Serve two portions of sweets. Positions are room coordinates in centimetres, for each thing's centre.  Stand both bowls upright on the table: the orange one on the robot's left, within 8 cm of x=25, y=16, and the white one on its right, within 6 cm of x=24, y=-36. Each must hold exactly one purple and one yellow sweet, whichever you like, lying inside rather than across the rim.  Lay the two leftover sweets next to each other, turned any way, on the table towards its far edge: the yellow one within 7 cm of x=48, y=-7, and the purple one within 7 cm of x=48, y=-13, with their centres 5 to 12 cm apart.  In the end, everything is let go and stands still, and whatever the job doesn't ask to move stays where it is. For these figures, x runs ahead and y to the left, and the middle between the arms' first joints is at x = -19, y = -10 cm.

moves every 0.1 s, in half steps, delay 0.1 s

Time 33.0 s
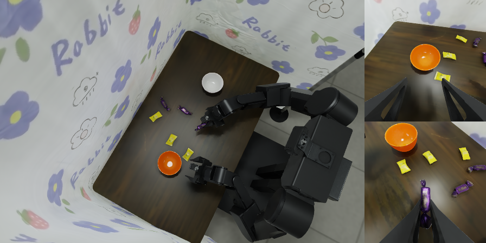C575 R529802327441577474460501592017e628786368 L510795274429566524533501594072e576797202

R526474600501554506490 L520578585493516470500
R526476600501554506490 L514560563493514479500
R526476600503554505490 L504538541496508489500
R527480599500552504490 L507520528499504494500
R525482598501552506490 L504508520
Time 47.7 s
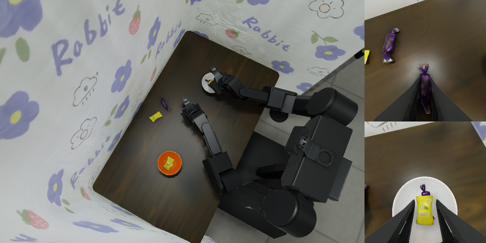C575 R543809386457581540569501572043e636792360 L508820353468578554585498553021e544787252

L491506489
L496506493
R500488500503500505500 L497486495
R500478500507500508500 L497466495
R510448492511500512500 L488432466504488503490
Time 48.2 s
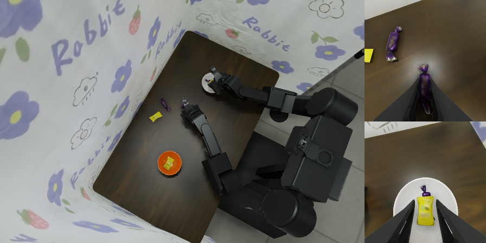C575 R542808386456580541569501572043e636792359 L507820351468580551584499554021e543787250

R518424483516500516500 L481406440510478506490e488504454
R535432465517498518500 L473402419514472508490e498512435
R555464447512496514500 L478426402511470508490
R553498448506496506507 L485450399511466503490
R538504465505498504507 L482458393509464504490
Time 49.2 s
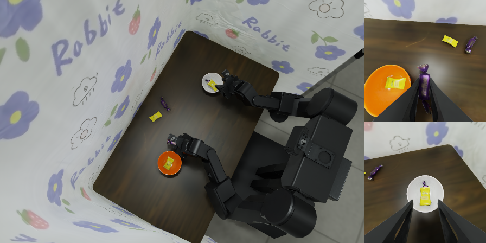C575 R550794379446566551569501572050e645793355 L490802300439576524538501593021e547792224

R510506492 L478502398505474504490
R506506494 L485504428504482503490
R504502498 L492502456504490503490e526508481
L501496490505496502490e521508500
L508496502506498499490
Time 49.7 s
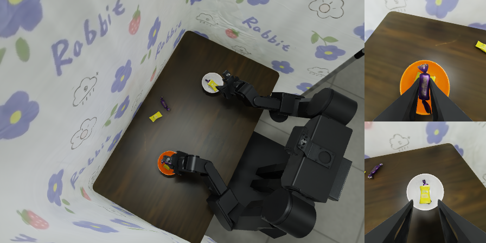C575 R551795378446567551569501572050e646793355 L484804279434574512520502598021e552793213

L509492513
L508492514
L509490516505502502490
L509490516
L508494514
L507498512
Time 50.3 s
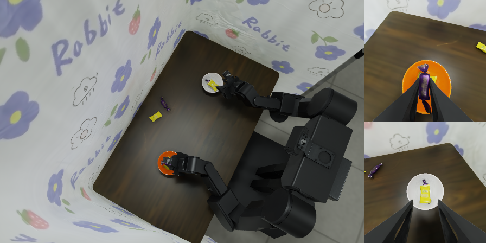C575 R551795378446567551569501572050e646793355 L484803279434574513520501598021e553793212

L506500506
L504500503
hold
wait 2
L496522500498500492490
L491544500495500482490
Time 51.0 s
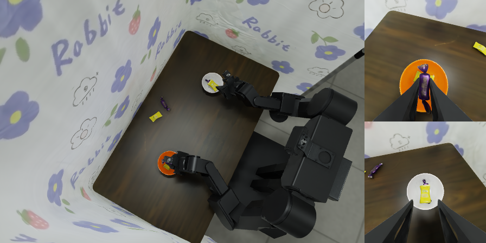C575 R551795378446567551569501572050e646793355 L485803280434574514520499598021e553794213

L487554498495498482490
L485548497495498487490
L486528499
L486514499
L489504501
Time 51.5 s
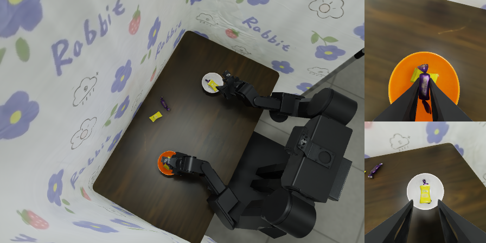C575 R551795378446567551569501572050e646793355 L485813280443581512520500598021e554794214

L492500502
L492500502500500500514
L491500500500500500511
L493500499500498500509
L493500499
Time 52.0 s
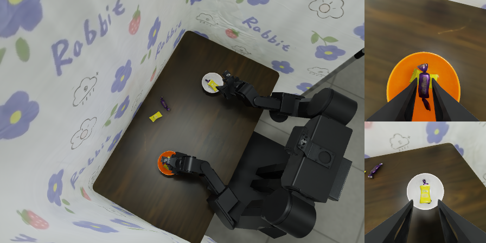C575 R551795378446567551569501572050e646793355 L485814280443581512521500598030e554794214

L493498499
L494496501
L496482500501500506500
L498472501501500511500
L508438498503500519500
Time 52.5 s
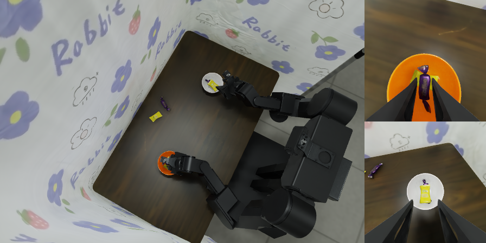C575 R551795378446567551569501572050e646793355 L484813280442580512520500598031e554794214

L520408498506502524500
L548414496508504523500
L568436487504504520500
L568478483501504511520
L552500490501504506520
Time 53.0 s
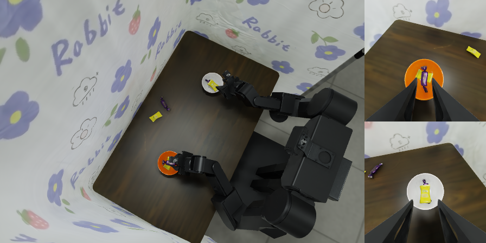C575 R551795378446567551569501572050e646793355 L491796279429568514519499598034e556795213

L524500489500502504512
L515502494e519504494
L509502495e514504497
L510504492
L510504497
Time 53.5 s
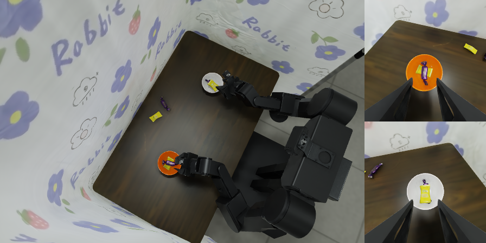C575 R551795378446567551569501572050e646793355 L495796278427567515520500598049e561796211

L510504497
L508502498
L504500498
hold
hold
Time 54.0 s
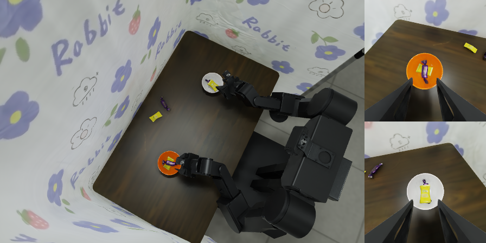C575 R551795378446567551569501572050e646793355 L496796278427567515520500598049e561796210

hold
hold
hold
hold
hold
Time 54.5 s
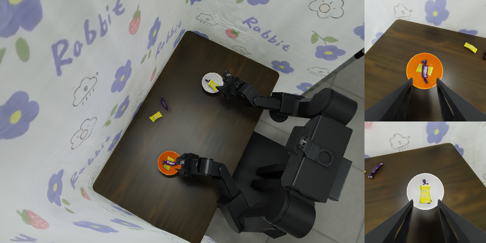C575 R551795378446567551569502572050e646793355 L496796278427567515520500598049e562796210

hold
hold
hold
hold
hold
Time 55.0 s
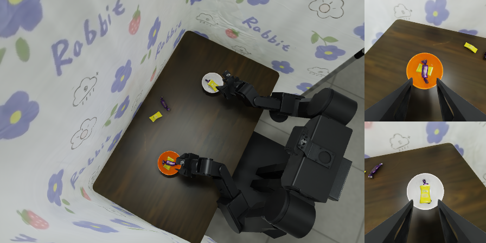C575 R551795378446567551569502572050e646793355 L496796278427567515520500598049e562796210

done
